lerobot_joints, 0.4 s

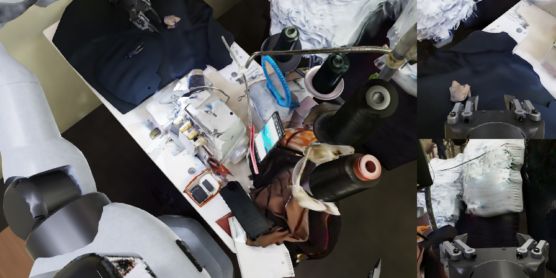R joints -98 61 71 134 41 -36 -29, 413 -319 241, 91 29 -29, 30 -96 -3, 90. L joints 108 25 -26 -58 -81 -7 56, 475 609 113, 38 -34 -86, -67 -74 -1, 48. Camera 138 -16 973, 22 25 -94, 75 -67 0
{"right_j1.pos": -98.1, "right_j2.pos": 61.0, "right_j3.pos": 70.8, "right_j4.pos": 133.8, "right_j5.pos": 41.4, "right_j6.pos": -35.9, "right_j7.pos": -28.6, "right_grip.pos": 100, "left_j1.pos": 108.2, "left_j2.pos": 24.5, "left_j3.pos": -25.5, "left_j4.pos": -57.8, "left_j5.pos": -80.9, "left_j6.pos": -6.8, "left_j7.pos": 55.6, "left_grip.pos": 54}

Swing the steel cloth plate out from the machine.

{"right_j1.pos": -98.1, "right_j2.pos": 61.0, "right_j3.pos": 70.8, "right_j4.pos": 133.8, "right_j5.pos": 41.4, "right_j6.pos": -35.9, "right_j7.pos": -28.6, "right_grip.pos": 100, "left_j1.pos": 85.0, "left_j2.pos": 23.4, "left_j3.pos": -8.9, "left_j4.pos": -74.0, "left_j5.pos": -74.3, "left_j6.pos": -5.8, "left_j7.pos": 51.5, "left_grip.pos": 37}
